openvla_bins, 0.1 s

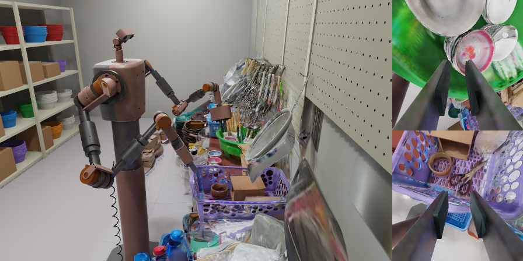R -9 170 1300, 48 77 43, 28 32 -90, 26. L 183 -1 1888, 20 98 7, 80 -13 -59, 16. Camera 819, 0 -94 -34

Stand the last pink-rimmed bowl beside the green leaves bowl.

128 128 128 128 128 128 85 129 132 128 128 128 128 50
